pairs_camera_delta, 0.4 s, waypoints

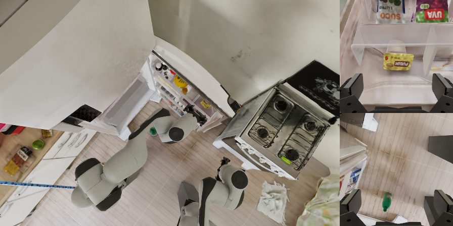R 281 319 1121, 0 15 99, -36 92 -14, 85. L 170 -8 1170, 44 -32 84, -73 -67 12, 80. Camera 1475, 0 -18 -98

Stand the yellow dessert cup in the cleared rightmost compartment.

L: position x=-1 y=+0 z=+0 rotation rx=+0.0 ry=+0.0 rz=-0.1 grip=-1
